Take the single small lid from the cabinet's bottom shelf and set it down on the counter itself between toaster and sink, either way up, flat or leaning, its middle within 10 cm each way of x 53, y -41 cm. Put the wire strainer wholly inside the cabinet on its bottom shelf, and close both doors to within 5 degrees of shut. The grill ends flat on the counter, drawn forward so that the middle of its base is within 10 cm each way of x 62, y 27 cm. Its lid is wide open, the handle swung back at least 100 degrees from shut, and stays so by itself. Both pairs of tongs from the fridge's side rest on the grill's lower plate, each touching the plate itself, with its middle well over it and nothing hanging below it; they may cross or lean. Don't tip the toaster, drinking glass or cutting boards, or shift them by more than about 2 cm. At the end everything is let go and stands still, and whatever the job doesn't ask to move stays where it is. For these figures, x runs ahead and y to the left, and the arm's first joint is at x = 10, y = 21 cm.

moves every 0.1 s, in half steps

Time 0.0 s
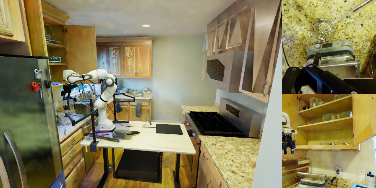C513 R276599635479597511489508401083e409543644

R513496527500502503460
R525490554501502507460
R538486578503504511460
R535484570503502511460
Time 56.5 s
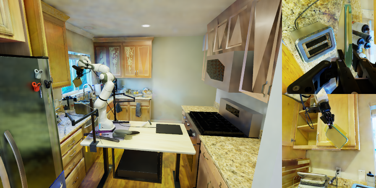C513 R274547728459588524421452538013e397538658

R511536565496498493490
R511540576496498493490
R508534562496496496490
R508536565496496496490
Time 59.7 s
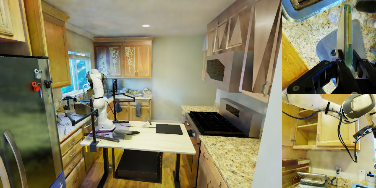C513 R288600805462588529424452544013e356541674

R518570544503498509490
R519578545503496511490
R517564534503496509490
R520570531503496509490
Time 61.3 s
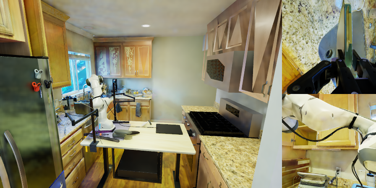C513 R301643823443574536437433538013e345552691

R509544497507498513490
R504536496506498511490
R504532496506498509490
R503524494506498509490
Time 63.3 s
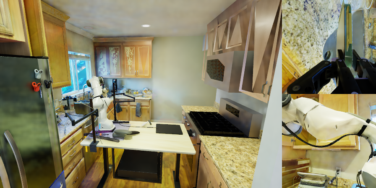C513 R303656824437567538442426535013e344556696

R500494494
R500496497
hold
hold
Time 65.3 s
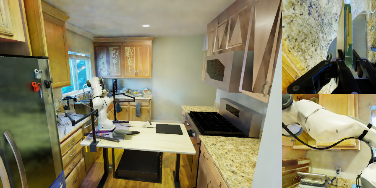C513 R302662822436568537442426535013e343557698

R484572527
R497564520503502500514
R508558511503502500511
R520560503504502501519
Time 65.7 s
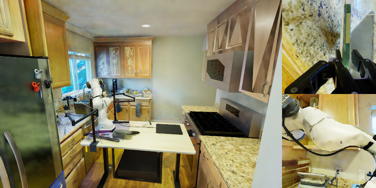C513 R302672822436568537442426535023e340562702

R527566496504502504511
R527576490506502509513
R524582487506500511507
R518576490507500510505
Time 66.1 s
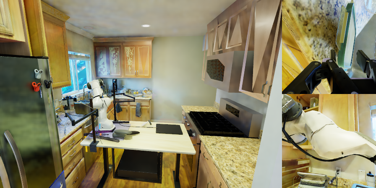C513 R306683820435565539445424534037e341566706

R513568493506500509500
R506550497506500506500
R500536500
R510518496
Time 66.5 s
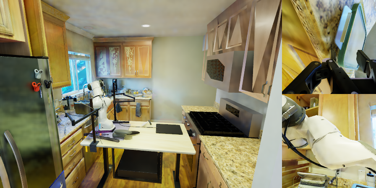C513 R307690819433563540446422532037e341569709

R517508492
R524502490
R520500492
R518496490
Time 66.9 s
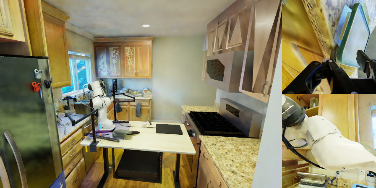C513 R310692818433563540446422532037e341569709

R516494487
R517492486
R518490485
R520488483
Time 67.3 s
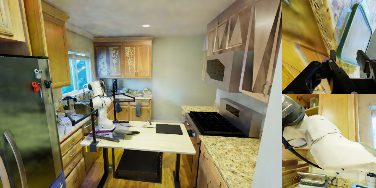C513 R312693817433563540446422532037e342569710

R518486485
R513486487
R509486492
R504486493
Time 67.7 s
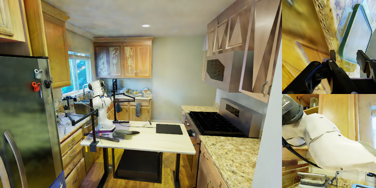C513 R313692816433562540446422532037e343568709

R504488493
R504490493
R503494494
R500496497
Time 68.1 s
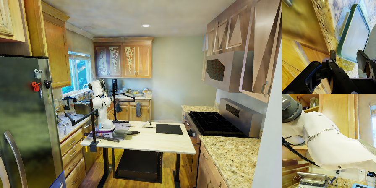C513 R314691815432561541447421531037e343567709

hold
hold
R497504500
hold
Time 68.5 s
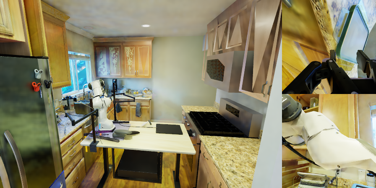C513 R314691815432561541447421531037e343567708

hold
R501504501
R503504503
R501504501
R501504501
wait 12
R509470497492500489500
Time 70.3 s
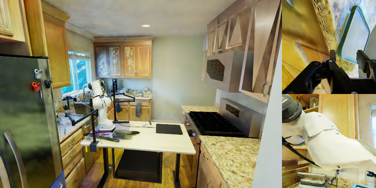C513 R314691815433562541447421531037e343566708

R517440492485500476500
R514414458482498470505
R503392426482496470505
R498412395482494476505
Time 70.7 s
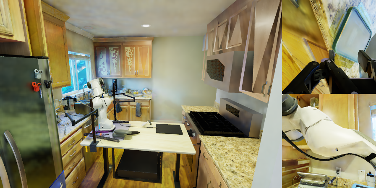C513 R316683812442574534435433535042e343560701

R501440376482492479500
R508468369482490479500
R511484397485494484500
R509490401487492484500
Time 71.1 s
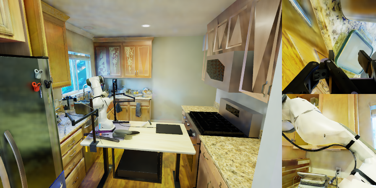C513 R315678797448582525427442536042e345552691

R508492400486490483500
R506494390486488480500
R502488411489492486500
R499488408489490486500
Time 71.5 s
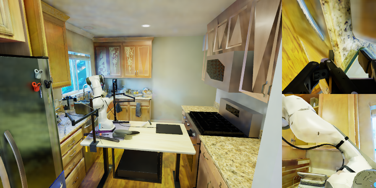C513 R315680785455588516420452535042e347548686

R502488402487488484500
R504492393487488482500
R502488414490492487500
R499488411490490487500
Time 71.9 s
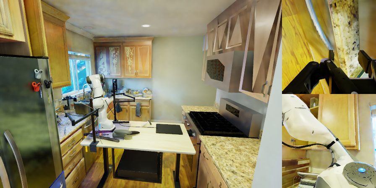C513 R315681773462592508414461532042e350544681

R499490405490488487500
R499492397489486486500
R499490417492490489500
R496488414492488489500
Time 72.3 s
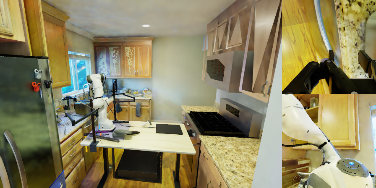C513 R314682761469595500409470528042e354542677

R495490409492486489500
R495492398490484487500
R495490418493488490500
R494488414492488491500
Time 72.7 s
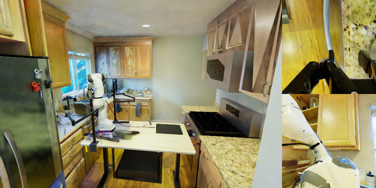C513 R313682750476597493405478521042e357540673

R491488408492486491500
R488488397490482490500
R488486414493486493500
R487486409490486493500
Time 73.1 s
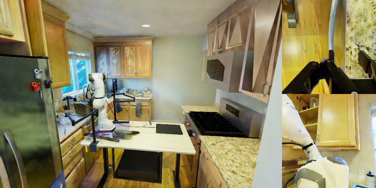C513 R311683739483598489402484514042e361538670

R487484404490484493500
R485486394490482490500
R488484414492486491500
R485484411493486493500
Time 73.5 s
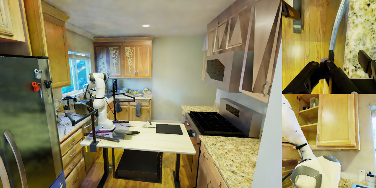C513 R309683728488598484401489507042e364537668

R487482407493484493500
R485482397492482491500
R489482415493486493500
R489482415496486493500
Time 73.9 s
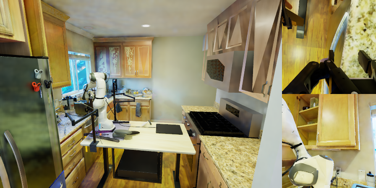C513 R306683715494598480400493498042e367537665

R489480412496484493500
R487480401494482491500
R489480421496486493500
R488480419499486493500
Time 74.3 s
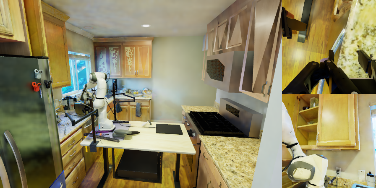C513 R302682703499598478401496490042e369536662

R488480416499486493500
R487478404500484492500
R492480424499488493500
R491480422501486493500
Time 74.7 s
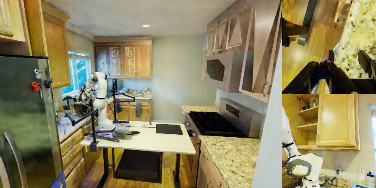C513 R299681692503597477401499483042e370536660

R491478422501486493500
R486478412503484494500
R492480429503488494500
R492480426504488496500
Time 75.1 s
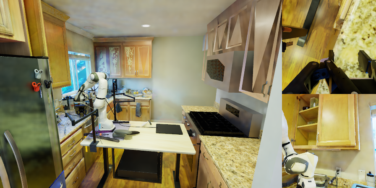C513 R295679681507597478403501476042e370536658

R491478422506488494500
R486476412506486494500
R492478432506490494500
R489480432506490494500
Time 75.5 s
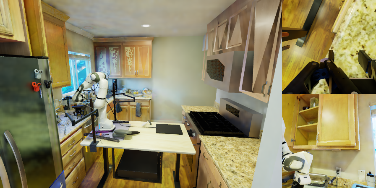C513 R291678669509598481405503469042e370535656

R486478429507490496500
R479478419509488494500
R485478436507490496500
R482480433510490496500
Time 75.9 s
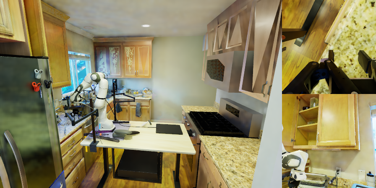C513 R288677658511598484407504464042e370535654

R479480433510492496500
R475482423511490494500
R481484440511492494500
R479490439513492493500
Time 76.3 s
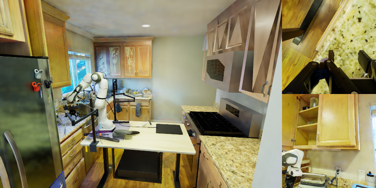C513 R284675647511599488409505460042e369535652

R476494436514492494500
R471496428517492494500
R476498442514494494500
R475500440514494494500
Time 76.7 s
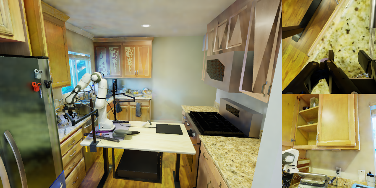C513 R280674636512599494410508456042e366536650

R474502436514494494500
R471504430517494494500
R476504442514496494500
R479510450514496494500
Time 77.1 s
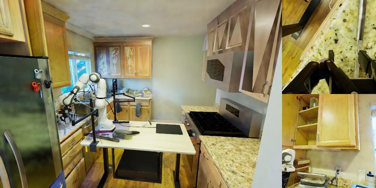C513 R277675626512599499412510454042e361537648

R483512460513498496500
R485514467513498496500
R486512469510498496500
R489510474510500496500
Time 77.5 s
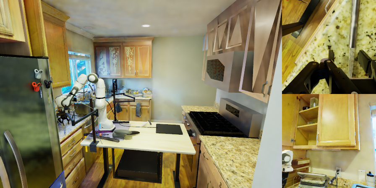C513 R275677620513599502412512453042e356538646

R489506480509500497500
R492504483509500497500
R492504486509500497500
R493502484509498497500
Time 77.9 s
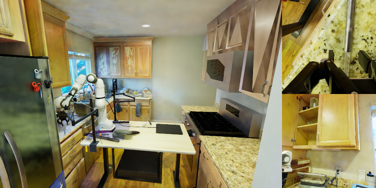C513 R274679617513599504412513454042e352539645

R493504484509498497500
R496500490507500499500
R497498497507500499500
R499496501507500499500
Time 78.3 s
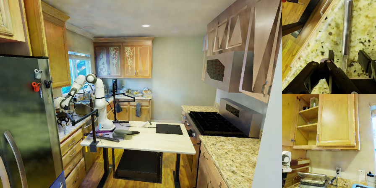C513 R273680615513599504413514453042e351539645

R500496503507500499500
R500496503506500497500
R500496503506500497500
R499496501
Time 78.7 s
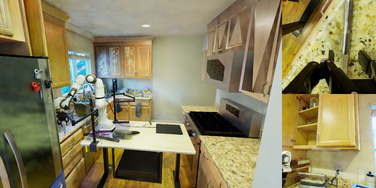C513 R273679616514599506413515454042e351539644

hold
hold
hold
hold
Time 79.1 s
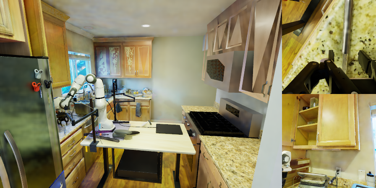C513 R273679615514599507413516454042e350540644

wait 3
R496528507500498500495
R491558511500496500495
R486578514
R484586510
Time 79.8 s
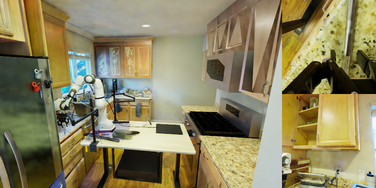C513 R273685617516598509414518452037e346541644

R484584507
R484566504
R484550501
R484530501497500506500
